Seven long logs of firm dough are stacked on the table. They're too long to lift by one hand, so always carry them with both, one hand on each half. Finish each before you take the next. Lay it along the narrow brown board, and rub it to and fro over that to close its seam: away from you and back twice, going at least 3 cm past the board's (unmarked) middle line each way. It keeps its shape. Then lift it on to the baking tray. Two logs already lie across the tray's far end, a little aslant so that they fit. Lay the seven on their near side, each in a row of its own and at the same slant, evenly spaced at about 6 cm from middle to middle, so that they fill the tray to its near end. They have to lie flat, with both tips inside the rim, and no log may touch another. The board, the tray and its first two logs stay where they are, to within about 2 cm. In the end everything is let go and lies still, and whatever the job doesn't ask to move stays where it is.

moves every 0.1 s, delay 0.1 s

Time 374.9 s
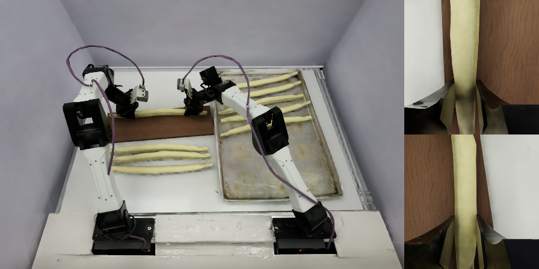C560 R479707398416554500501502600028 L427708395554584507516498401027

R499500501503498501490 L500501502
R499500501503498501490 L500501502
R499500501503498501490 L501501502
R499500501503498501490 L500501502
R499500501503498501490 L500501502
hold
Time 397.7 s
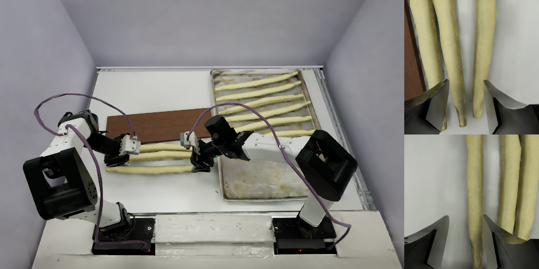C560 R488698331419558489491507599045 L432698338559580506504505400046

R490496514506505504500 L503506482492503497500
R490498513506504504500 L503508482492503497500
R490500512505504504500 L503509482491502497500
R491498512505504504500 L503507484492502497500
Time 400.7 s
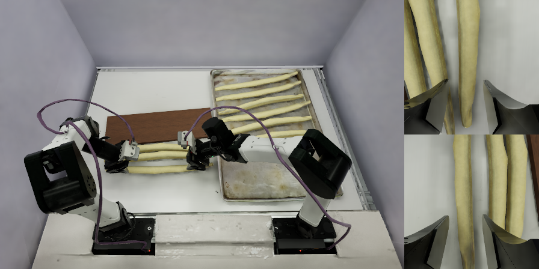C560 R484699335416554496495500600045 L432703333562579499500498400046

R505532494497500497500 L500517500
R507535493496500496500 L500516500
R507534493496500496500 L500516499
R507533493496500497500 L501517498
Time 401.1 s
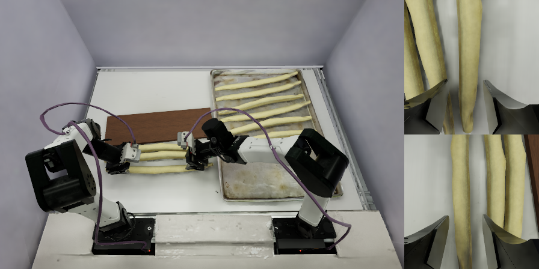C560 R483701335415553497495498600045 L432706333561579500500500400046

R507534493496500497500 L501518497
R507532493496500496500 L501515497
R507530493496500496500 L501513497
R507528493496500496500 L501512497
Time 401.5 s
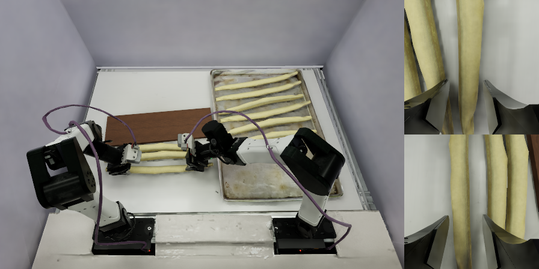C560 R483703335415552497495498600045 L432709334561579500500500400046

R507526493496500497500 L501511496
R508526493496500496500 L501510495497500499500
R508526492495500496500 L501509496
R509526492495500495500 L501509496
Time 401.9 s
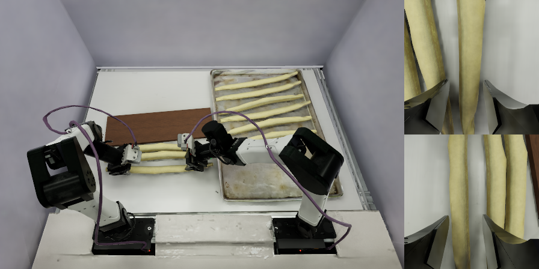C560 R482704336414552497495497600045 L432710334561579500500500400046

R509526492495500495500 L501509496
R508524492495500496500 L501509496
R506515494497500497500 L501508496
R501504498 L500504498
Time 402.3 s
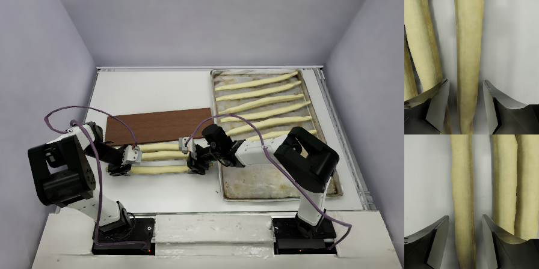C560 R485710334417555495495501600045 L432711333562579499500498400046

R498497501
R498496501
R498496501
R498496501
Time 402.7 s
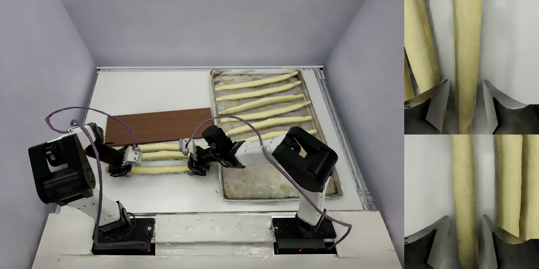C560 R485711333417556495496502600045 L432712333562578498500498400046

R499497500
R499497500
R499497500
R499497500
R499497500
R499497500
R499497501500500501467 L500499500500500500466
R499497501500500501467 L500499500500500500466
R499497501500500501475 L501499500500500500475
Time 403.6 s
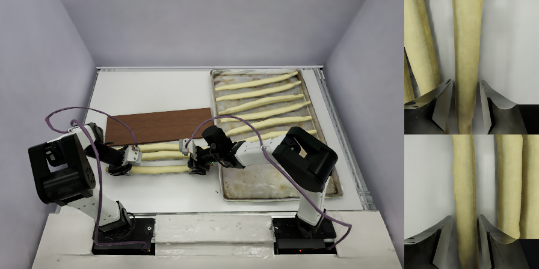C560 R485711333417556495495502600032 L432712333562579498500497400033

R499497500500500501485 L501499500500500500485
R499498500500500501485 L501499500500500500485
R499498500500500501485 L501499500500500500485
R498487501 L500491501
R498476502501500502490 L500483502501500500490
R498463502 L500469502
R498450504 L500456503
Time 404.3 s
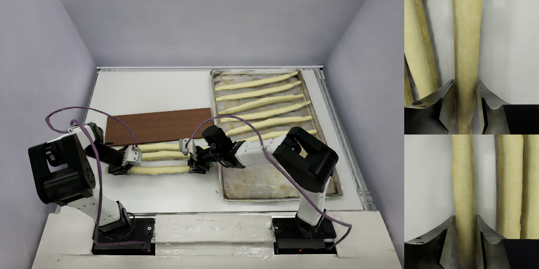C560 R485710333417556495495503600027 L432711332562578497500496400028

R497445513503500502490 L499450512
R498446520 L500451518
R498461533502499501490 L500465531502499500490
R499475540502497501490 L501479540502498499490
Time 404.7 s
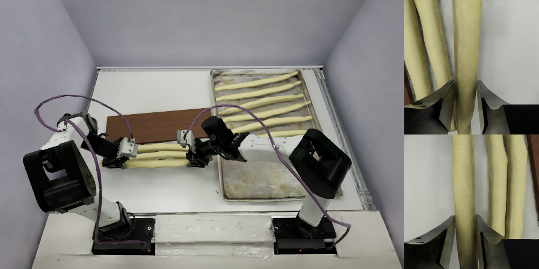C560 R484697336417555496496501600027 L431698335561579498500498400028

R501486542 L503491542
R500496546500497500490 L502500545500497499490
R498499548500496501490 L501501547501497499490
R498499549502496501490 L501499549502497500490
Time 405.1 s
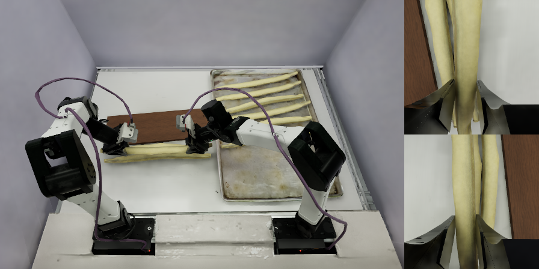C560 R483693347417556495495502600027 L431695346562579498501497400028

R499500551502497501490 L501500551503497500490
R500501550502497501490 L502502551503497499490
R500502548502497501490 L503503548503497499490
R501507545502497501490 L503508546503497499490
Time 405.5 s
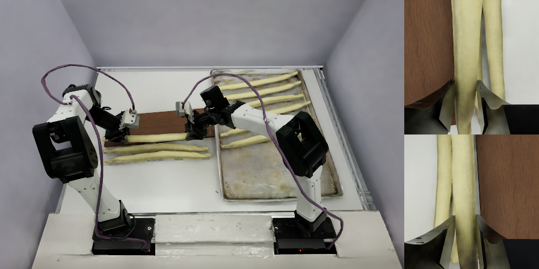C560 R482694362417556494493501600027 L430695360561579500503498400028

R502510539502497501490 L504511541503498499490
R502512534 L504512536502498499490
R502510527 L505510530502498498490
R502511520 L505510523502498499490
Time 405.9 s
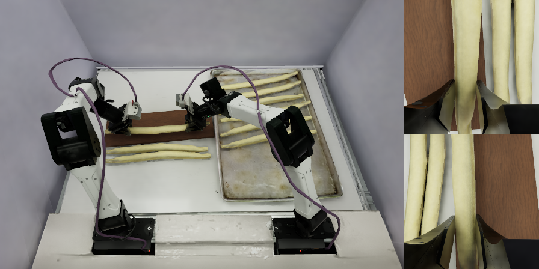C560 R482698373417556493492501600027 L429699370561579501504498400028

R503510514 L505510517503498499490
R502510511 L505510514503498499490
R502510511 L504510513503498499490
R501511510 L504510512502498498490
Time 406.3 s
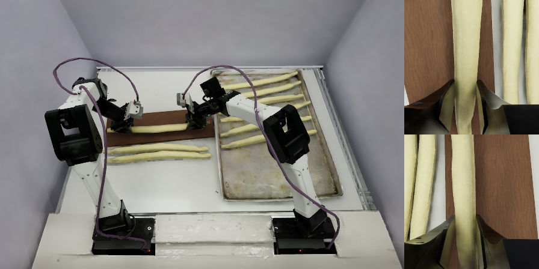C560 R482701375418556493491500600027 L429702373561580501504498400028

R501512508 L504512510
R502512507 L504512509
R502512506 L504512509502498498490
R502511506 L504510508502498498490
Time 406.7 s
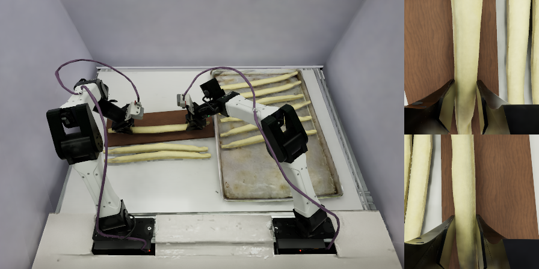C560 R482703376418556493492500600027 L429705373561580501504498400028

R502509506 L504508507502498498490
R502507505 L504507507
R502506505 L504505507
R502506505 L505505507
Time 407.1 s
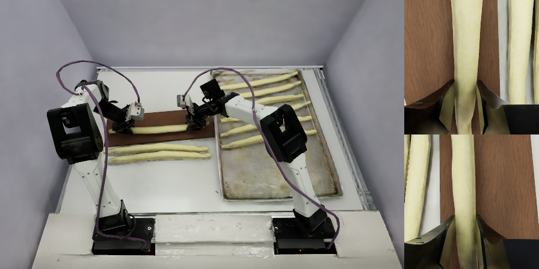C560 R482704376418556493491500600027 L429706374561580501504498400028

R502505505 L505505506
R502505504 L504504506
R501502503 L504502504
R501500501 L503499503
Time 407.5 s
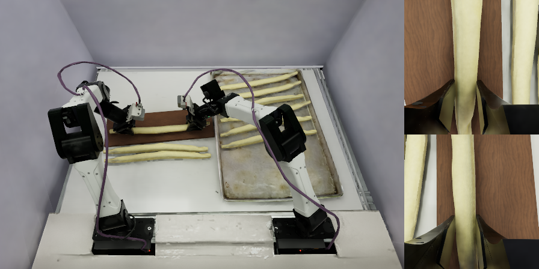C560 R482706377418556493491499600027 L430707374560580502504499400028

R500498500 L503498502
R499497499 L503497501
R498498498 L502497500
R498498498 L502497500
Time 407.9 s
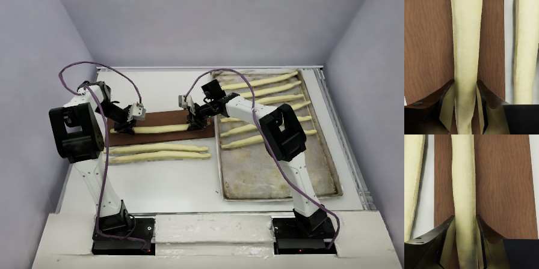C560 R483706378417556493491499600027 L430708375561579502505500400028

R498498498 L502498500
R498498498 L502498500
R498498498 L501498500
R498498498 L501498500
R498498498 L501498500
R499499499 L501498500
L501498500
L501498501
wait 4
R499500507500499500490 L499500506
R498501513 L499501511501498500490
R496501527501498500490 L497501525502498500490
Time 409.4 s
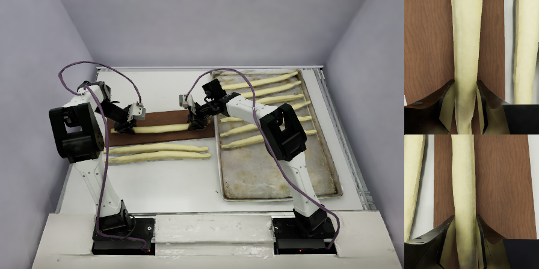C560 R483706379417555492490499599027 L430707375561579503505500400028

R495501537502499500490 L497501538503499500490
R496501539 L498501544
R499501534500500500490 L500501539501500500490
R501501520 L502500525
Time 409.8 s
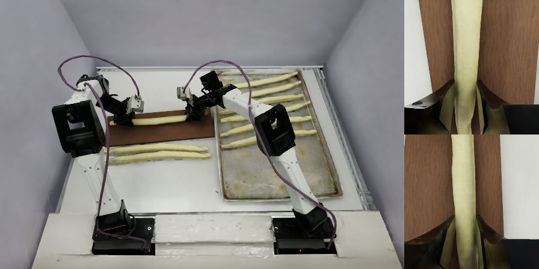C560 R480706391416554494488493599027 L428708387561579508507505400028

R502502509496500498490 L503500513
R503506500495500498490 L504503504497500500490
R504511497496500498490 L504505500497500501490
R504510496496500498490 L504504500
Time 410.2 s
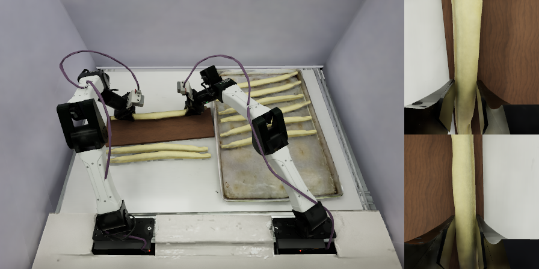C560 R480706397416554494488493599027 L427708392562578509508506400028

R503508496497500498490 L504503500
R503500494497500498490 L504496498
R503492493497500498490 L504489497
R505492485496501498490 L504490488
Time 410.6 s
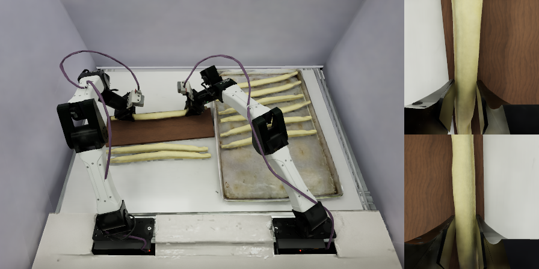C560 R480706396416554493488493599027 L427708392562578509508505400028

R506492477496501498490 L505491481498501501490
R508493465497501498490 L506491468498501501490
R508491454496501497490 L506491456497501501490
R505491454497501497490 L505491456498501502490
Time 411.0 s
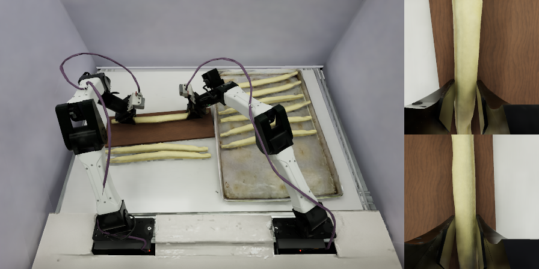C560 R482707391416553491488497599027 L430708386563577506508502400028

R502491457499501497490 L502491459499502503490
R500491464 L500491467501502504490
R499491471502502498490 L499491475502502504490
R498492478503502498490 L498492482503502505490
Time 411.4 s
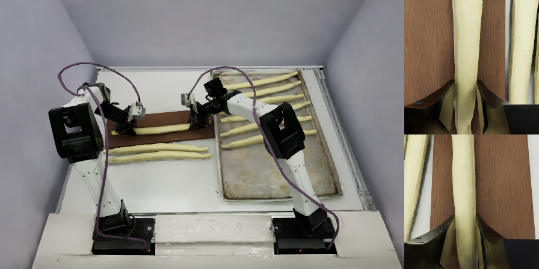C560 R485706377416553487487503599027 L432708372565576502508496400028

R497493485504502498490 L496492488504502505490
R497494489504502498490 L496495493504503505490
R497495492504502498490 L496496496503503505490
R497499495504503498490 L496499499503503504490
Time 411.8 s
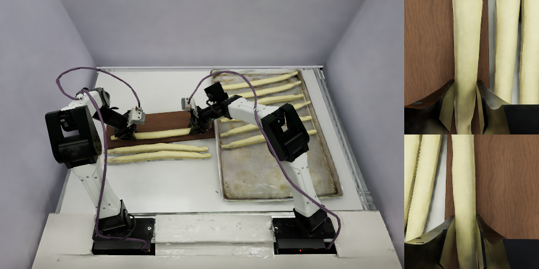C560 R485707373416553487487504599027 L432708368564577502509496400028

R497502495504503497490 L496501499503503504490
R497505495504502497490 L496503499503503504490
R497506496503502497490 L497505499502503504490
R497501496503502497490 L497501498502503504490
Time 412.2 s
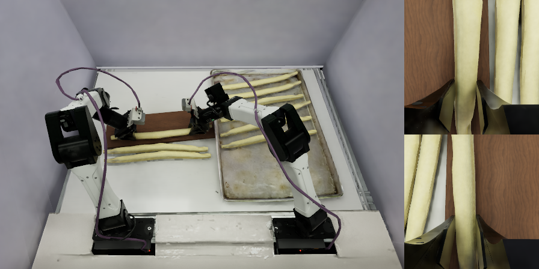C560 R485707373415552488487503599027 L432708368564577503509496400028

R497496496503502496490 L497497499502503504490
R497496496503502496490 L497497499502503504490
R497496496503502496490 L497497499502503504490
R497496496503502496490 L496497499502503504490
R497496496503502496490 L496498500502503504490
R497496497503502497490 L496498500502502504490
R497497497503502497490 L497498500502502504490
R499497498 L497498499501501504490
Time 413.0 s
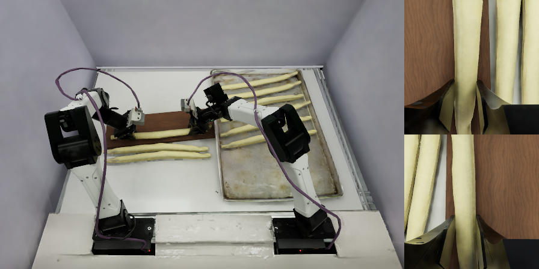C560 R484707373416554489488502599027 L432708368564577503508498400028

R500498499 L498498500501501503490
hold
hold
R502502501
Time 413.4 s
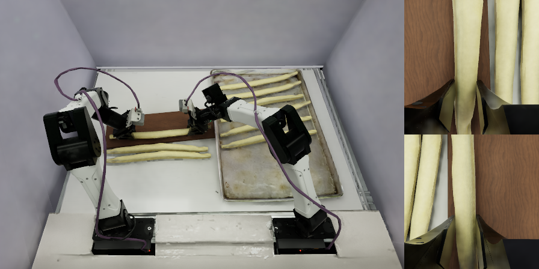C560 R484706372417555491489500599027 L431707368562578504507499400028

R502501501
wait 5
R502501501 L501506500
R503500501 L502511500
R502500509 L501511508
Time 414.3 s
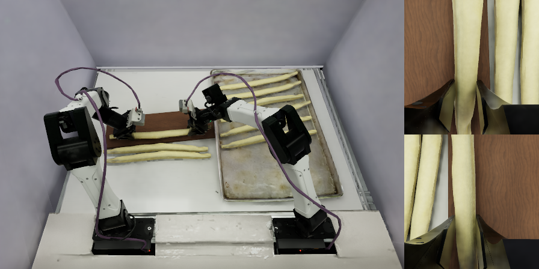C560 R484706372417555491489500599027 L431707368562579503507499400028

R500499517 L500511516501500500490
R498497531502500501490 L497509531
R494498544 L494508544502500500490
R494501541 L493509540
